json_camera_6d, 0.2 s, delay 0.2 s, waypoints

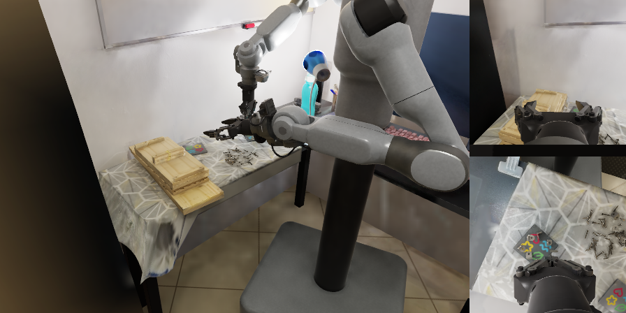R 54 -122 1440, 0 87 50, -51 43 -75, 1. L -65 -92 1081, -76 -5 65, 60 -43 67, 89. Camera 682, 0 -86 -51
{"right": {"position": [0.054, -0.122, 1.440], "rotation": [0.859, 0.256, -0.443, -0.511, 0.427, -0.746], "gripper": 0.001}, "left": {"position": [-0.065, -0.092, 1.081], "rotation": [-0.246, -0.901, -0.358, 0.599, -0.432, 0.675], "gripper": 0.089}}

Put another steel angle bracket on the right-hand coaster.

{"right": {"position": [0.060, -0.105, 1.466], "rotation": [0.853, 0.257, -0.455, -0.522, 0.428, -0.738], "gripper": 0.000}, "left": {"position": [-0.065, -0.092, 1.081], "rotation": [-0.246, -0.901, -0.358, 0.599, -0.432, 0.675], "gripper": 0.089}}
